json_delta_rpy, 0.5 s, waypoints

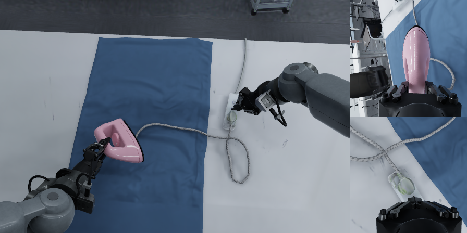R 611 -121 35, 16 39 -91, 61 68 40, 0. L 417 258 154, 77 -24 -59, -56 20 -81, 33. Camera 107 45 1066, 41 3 -91, 6 -100 0

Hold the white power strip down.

{"right": {"position": {"x": -7.5, "y": -4.4, "z": -8.9}, "rotation": {"roll": -0.8, "pitch": 0.9, "yaw": 0.1}}, "left": {"position": {"x": 28.6, "y": 58.1, "z": 2.9}, "rotation": {"roll": -15.0, "pitch": 4.1, "yaw": 14.9}, "grip": 0.00}}
